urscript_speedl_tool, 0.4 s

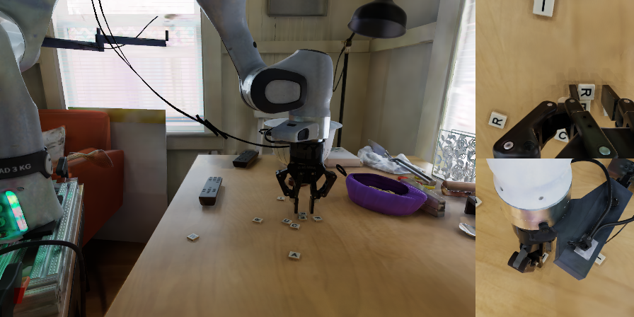R 155 297 640, 0 100 0, 100 0 -8, 32. Camera 316, 0 27 96, 100 0 0

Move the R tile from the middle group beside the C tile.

speedl(in_tool([-0.001, 0.000, 0.007, 0.00, 0.00, 0.00]), a=5)
rq_move(160)
